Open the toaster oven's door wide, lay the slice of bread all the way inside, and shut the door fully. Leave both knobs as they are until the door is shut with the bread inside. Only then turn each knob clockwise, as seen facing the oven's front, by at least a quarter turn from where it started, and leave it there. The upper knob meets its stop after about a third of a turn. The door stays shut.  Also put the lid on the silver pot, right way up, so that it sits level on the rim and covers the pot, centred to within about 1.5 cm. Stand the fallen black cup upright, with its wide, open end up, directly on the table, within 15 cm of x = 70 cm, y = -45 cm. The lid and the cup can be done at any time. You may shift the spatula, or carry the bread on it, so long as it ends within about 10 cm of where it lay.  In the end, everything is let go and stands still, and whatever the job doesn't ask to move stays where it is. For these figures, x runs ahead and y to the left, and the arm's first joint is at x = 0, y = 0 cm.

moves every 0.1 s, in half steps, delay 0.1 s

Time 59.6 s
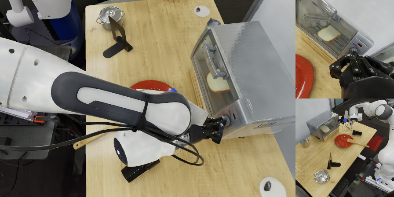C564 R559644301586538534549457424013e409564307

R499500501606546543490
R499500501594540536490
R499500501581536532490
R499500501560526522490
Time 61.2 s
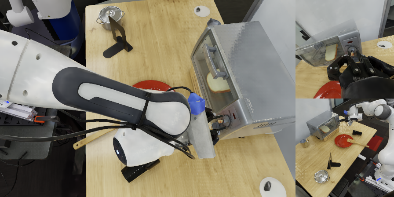C564 R558645300586539533521533408033e409562309

R460496489439470474500
R466508495415458464500
R473518499396450457500
R477524503389448453500
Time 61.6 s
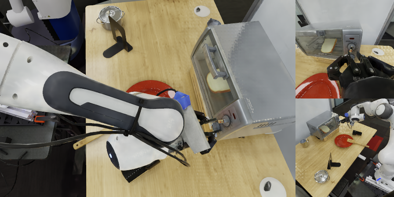C564 R554647298586540533539494408033e407561308

R482526502387446450500
R486528500385444448500
R489530497384444450500
R490532496385444448500
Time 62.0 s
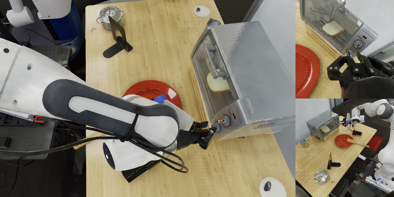C564 R551652298585540533552437443033e407562307

R497530497398450453500
R501526499411456457500
R513520501442472471500
R524512504469484480500
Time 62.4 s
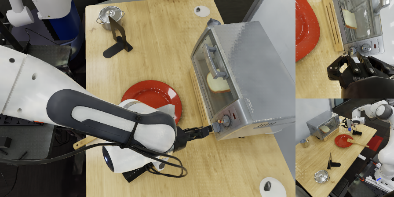C564 R549657299585541534546411492033e408564306

R534506505484492487500
R544506507493496490500
R542508505494498492500
R540510503496498493500
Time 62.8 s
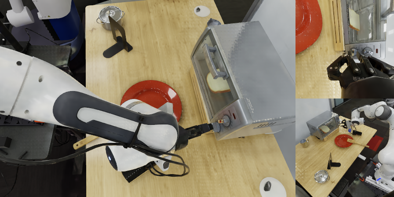C564 R552658301585540535543410498033e409566306

R531510497497500494500
R527508493497500494500
R521506490
R518504490
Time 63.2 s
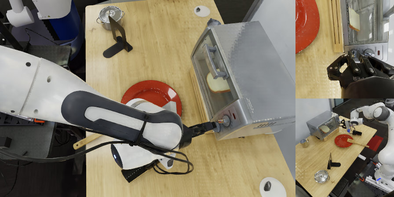C564 R555659302585539535542409497033e411568307

R515504490
R514504491
R511504494
R508504497
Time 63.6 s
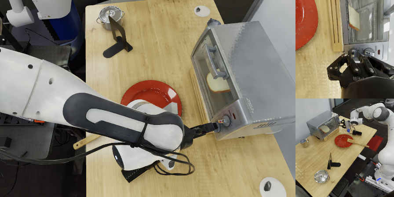C564 R556659301586538535541409498033e411569307

R504502499
hold
hold
hold
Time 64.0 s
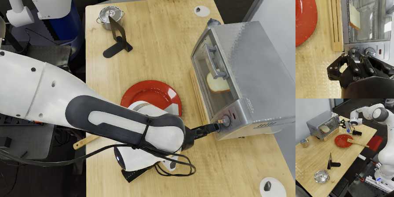C564 R557659300586538534540409499033e412571306

hold
R497498503500500500467
R497498503500500500467
R497498503500500500471
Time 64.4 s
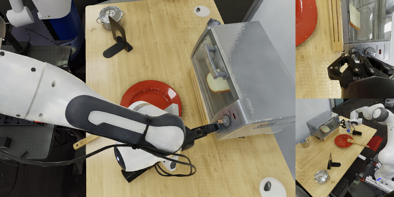C564 R557659300586538535540409499024e412571306

R499500501500500500481
R496502501500500503486
R496502501500500503486
R496502501500500503486
R496502501
R496502501
R496502501
R496502501
R496502501
R496502501
R496502501511506506490
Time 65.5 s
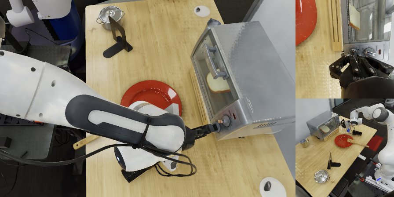C564 R557659300586538535540408499014e412571306

R496502501521510510490
R496502501551522522490
R496502501575534532490
R496502501594542539490
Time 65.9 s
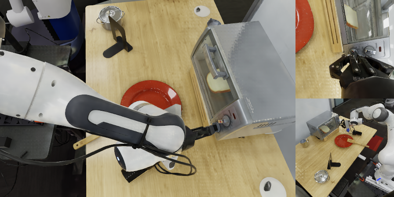C564 R557659300586538535545412483015e412571306

R496502501604546543490
R497502503609548546490
R497500503612550546490
R497500503613550547490
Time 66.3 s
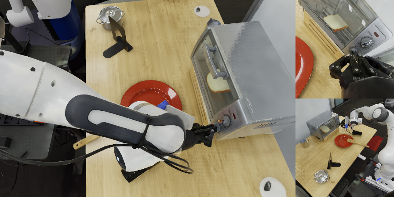C564 R557659300586538535551445434014e412570306

R499500504615550546490
R499500504612550546490
R499500504611550544490
R501498504596544539490
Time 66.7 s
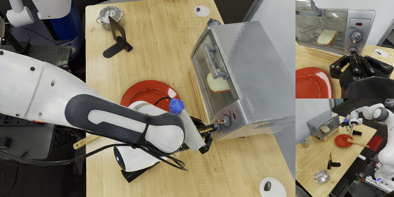C564 R556659300586538535536504407013e412570307

R501498504585538533490
R501498504562528525490
R503498503547522518490
R503498503528514511490
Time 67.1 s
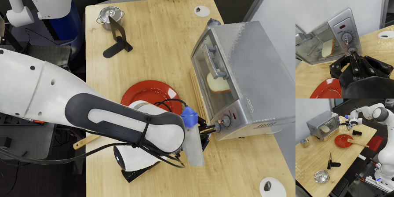C564 R556660300586538535516544412012e412570307

R503498503517508506490
R503498503510506501490
R503498503507504501490
R503498503506504500490
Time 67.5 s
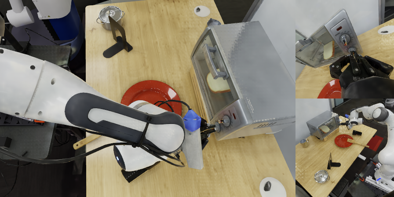C564 R556660300586538535511551415012e412570307

R503498503506504500490
R503498503506502500490
R503498503506502500490
R501498501506502500540
R501498501506502500540
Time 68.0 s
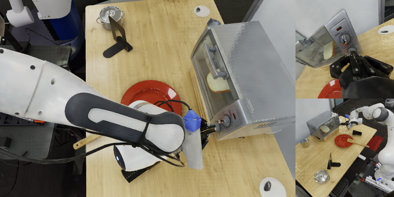C564 R556660300586538535511552415013e412570307

R489488497506502500540
R476474490504502499540
R452450478501502499540
R425432471501500499540
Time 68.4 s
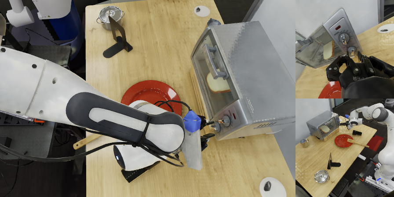C564 R555660300586539534509553415050e411567307

R404432467492490509538
R388440465482482519529
R381466470468468536520
R380488477457458550511
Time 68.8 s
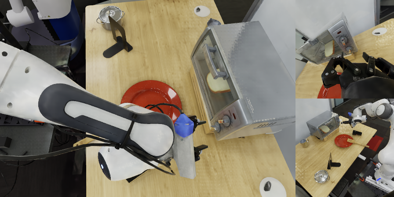C564 R544652292581547535511546412086e406558309

R381508481449452557500
R385518482445450561500
R388518480445450561500
R390516475445450561500
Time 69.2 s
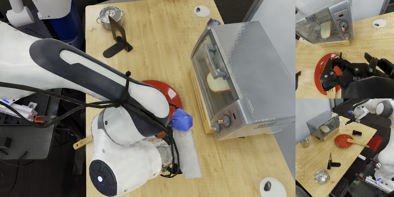C564 R529654287553578534524525406088e404549317

R391510471444452560500
R394504468444450560500
R401500467445450558500
R405498465448452558500
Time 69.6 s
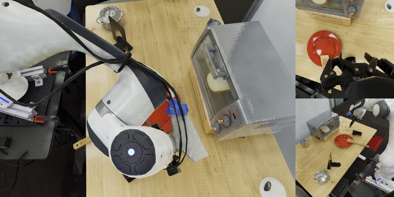C564 R515656282523596518540508409088e405545324

R425510474461462546500
R443524481472470534500
R465532488485482521500
R476536493493488513500
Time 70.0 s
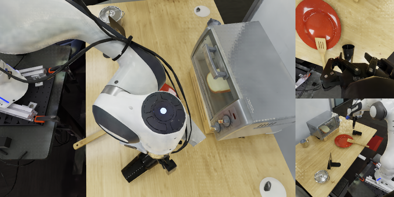C564 R505657278500600499555499416088e407544330

R486532497497492509500
R492524500500494506500
R494518503500494506500
R497514503500494503500
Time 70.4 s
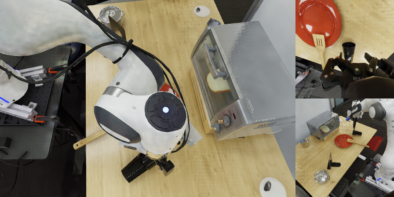C564 R503659277497600497556499417088e408545330

R497512503500494503500
R497512503500494503500
R497512503500494503500
R499510504
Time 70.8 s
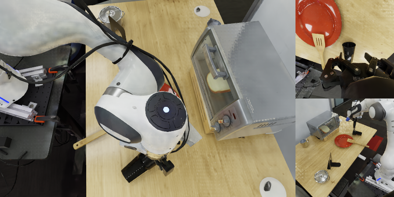C564 R503660277496600496557499418088e408545330

R500506503
hold
hold
hold
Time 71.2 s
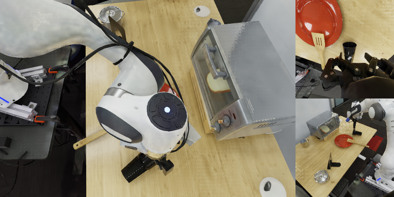C564 R502661277495600496558500419088e409546330

hold
hold
hold
hold
hold
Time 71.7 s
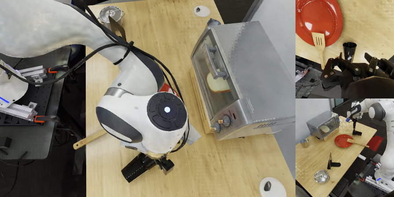C564 R503661277495600496558500419088e409546330

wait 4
R497504503
R497508503
R493520504
R490532507501498501500
R487546507
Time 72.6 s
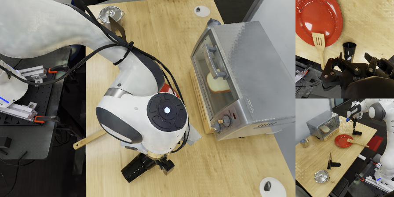C564 R502662278495600497559500419088e409546330

R487554507501496499500
R493558504
R494558503
R497558500
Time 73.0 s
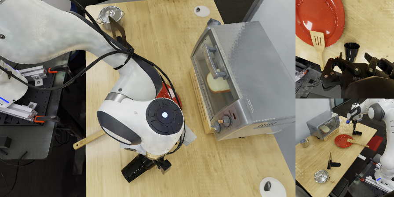C564 R501668278494600497560502420088e410548329

R497556500
R500554500
R500554500
R501548499
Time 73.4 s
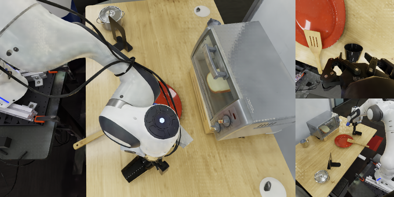C564 R500676278494600497560502420088e412551328

R501542499
R503532500
R503522500
R504514501
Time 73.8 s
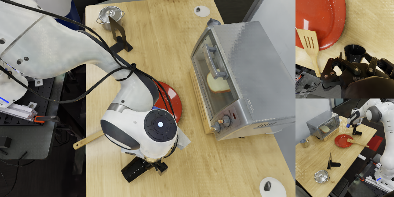C564 R500681278493600497560502420088e413553327

R504510501
R504508501
R503508500
R501508501
